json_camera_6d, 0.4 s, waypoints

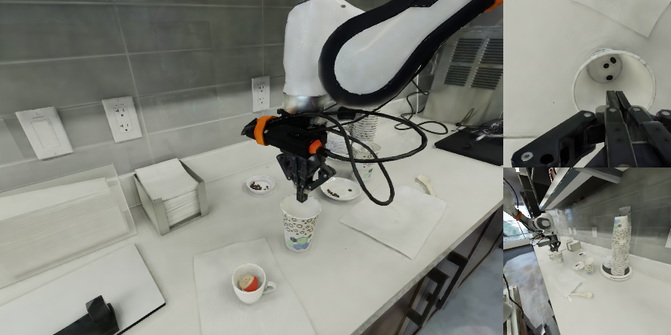R 108 60 519, 5 88 47, -67 -32 67, 5. Camera 447, -3 -88 -48
{"arm": {"position": [0.108, 0.060, 0.519], "rotation": [-0.741, 0.350, -0.573, -0.670, -0.321, 0.669], "gripper": 0.005}}

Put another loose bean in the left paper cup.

{"arm": {"position": [0.107, 0.091, 0.536], "rotation": [-0.740, 0.341, -0.579, -0.672, -0.336, 0.660], "gripper": 0.000}}
